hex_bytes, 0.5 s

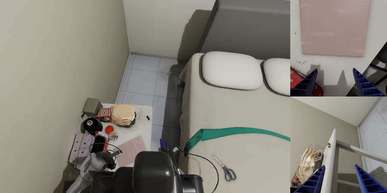R 125 1326 251, -24 8 97, 42 90 3, 57. L -268 1251 91, 22 97 14, 49 2 -87, 70. Camera 1328, -2 89 46, 100 2 0

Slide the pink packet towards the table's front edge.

7B67DC79A83B7EF8737457E680D83E7D27B883F56E
